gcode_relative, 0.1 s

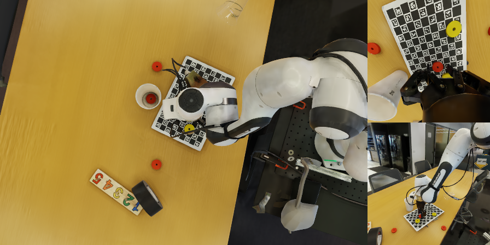R 517 81 31, -1 0 -100, -94 35 1, 56. Camera 488 219 1473, 3 -7 -100, -94 -35 0

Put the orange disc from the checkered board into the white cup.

G91 G1 X0.0 Y0.0 Z0.0 A0.0 B0.0 C0.0 S56.0
